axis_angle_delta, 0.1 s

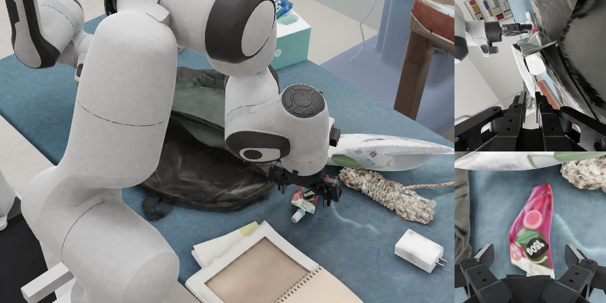R 493 -203 32, 26 11 -96, 39 -92 -1, 85. L 443 182 135, 44 -89 -16, 28 30 -91, 11. Camera -249 -767 999, 50 54 -68, 73 -68 0

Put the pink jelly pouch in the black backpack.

right position: 0.4 -0.1 -0.9; rotation: -0.89 -0.05 -0.45 0.5; gripper: 8.5
left position: 0.0 0.0 0.0; rotation: 0.86 0.50 -0.09 0.1; gripper: 0.0
